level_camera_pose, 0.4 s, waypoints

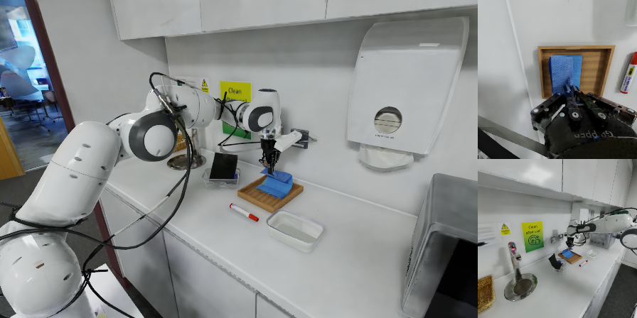R 126 467 906, 8 99 8, -68 12 -72, 9. Camera 569, -1 41 91, 100 2 0
R532617476508599508432512428009

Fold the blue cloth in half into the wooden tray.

R532617476508599508432512428000
